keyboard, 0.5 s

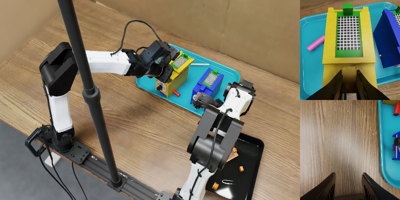R 186 945 552, -45 86 25, 50 1 86, 31. L 66 904 755, 49 71 51, 73 -1 -68, 16. Camera 1067, -1 83 56, 100 1 0

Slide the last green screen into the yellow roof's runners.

L> a7 f14 w7 q1 x16
